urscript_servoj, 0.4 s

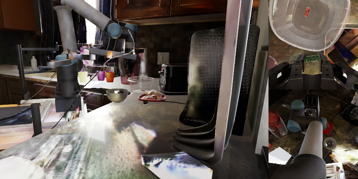R joints -192 -96 130 -121 -86 31, 395 69 133, -3 7 -100, -68 -73 -3, 26. Camera 85 -1141 294, 27 94 -22, 96 -27 1
servoj([-3.3508, -1.6747, 2.2616, -2.1177, -1.5080, 0.5409])
rq_move(176)

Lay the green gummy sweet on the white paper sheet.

servoj([-3.2051, -1.9134, 2.5028, -2.1141, -1.5102, 0.4620])
rq_move(254)
